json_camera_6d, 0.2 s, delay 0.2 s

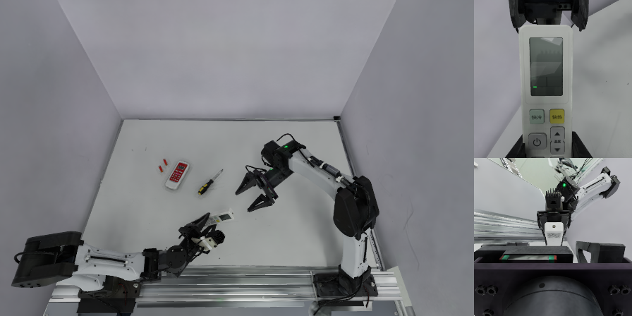R 28 133 795, -79 60 -12, -54 -77 -33, 69. L -88 203 811, 53 -61 59, 52 78 34, 35. Camera 964, 0 -56 -83
{"right": {"position": [0.028, 0.133, 0.795], "rotation": [0.293, 0.193, -0.936, -0.541, -0.774, -0.329], "gripper": 0.069}, "left": {"position": [-0.088, 0.203, 0.811], "rotation": [0.669, -0.127, -0.733, 0.525, 0.779, 0.344], "gripper": 0.035}}

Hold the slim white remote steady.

{"right": {"position": [0.017, 0.129, 0.797], "rotation": [0.291, 0.224, -0.930, -0.521, -0.778, -0.350], "gripper": 0.068}, "left": {"position": [-0.088, 0.203, 0.811], "rotation": [0.668, -0.126, -0.734, 0.525, 0.779, 0.343], "gripper": 0.000}}
